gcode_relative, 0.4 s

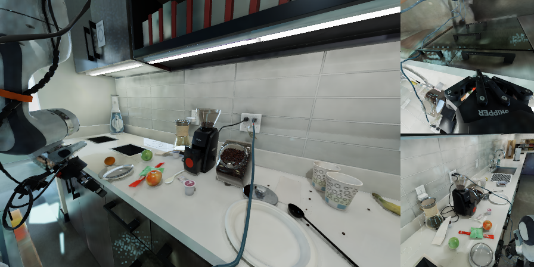R 277 118 14, 42 -42 -81, 22 91 -36, 0. Camera 91 -410 355, 85 48 -21, 50 -86 4

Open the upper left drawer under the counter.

G91 G1 X-0.2 Y0.2 Z-0.2 A0.0 B0.0 C0.0 S0.3
